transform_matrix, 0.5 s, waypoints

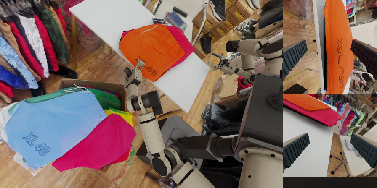R 222 -450 285, 94 1 -34, 13 -93 34, 76. L 576 15 260, 36 -82 -46, -7 -51 86, 76. Camera 516 493 914, -9 -49 -87, -75 -53 38
right matrix: 0.309 0.134 0.942 0.222 0.361 -0.932 0.014 -0.450 0.880 0.336 -0.336 0.285; gripper: 0.076
left matrix: 0.932 -0.073 0.356 0.576 0.272 -0.510 -0.816 0.015 0.241 0.857 -0.456 0.260; gripper: 0.076

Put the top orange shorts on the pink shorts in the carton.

left matrix: 0.931 -0.074 0.357 0.577 0.272 -0.511 -0.816 0.015 0.242 0.856 -0.456 0.260; gripper: 0.035
